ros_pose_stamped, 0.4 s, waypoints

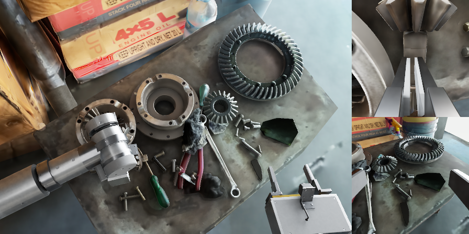R 366 -408 179, 93 1 -37, 0 -100 -3, 80. L 441 -3 65, 0 0 -100, -98 -18 0, 4. Camera 246 -88 938, 33 -8 -94, -7 -100 6
right_pose: {position: {x: 0.3664, y: -0.4081, z: 0.1794}, orientation: {x: -0.827, y: 0.009, z: -0.562, w: 0.015}}
right_gripper: {position: 0.0800}
left_pose: {position: {x: 0.4411, y: -0.0027, z: 0.0647}, orientation: {x: -0.766, y: 0.642, z: 0.000, w: 0.003}}
left_gripper: {position: 0.0040}

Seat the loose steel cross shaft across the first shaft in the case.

right_pose: {position: {x: 0.3656, y: -0.4082, z: 0.1790}, orientation: {x: -0.827, y: 0.009, z: -0.562, w: 0.015}}
left_pose: {position: {x: 0.4403, y: -0.0024, z: 0.0611}, orientation: {x: -0.765, y: 0.644, z: 0.005, w: 0.001}}
left_gripper: {position: 0.0046}
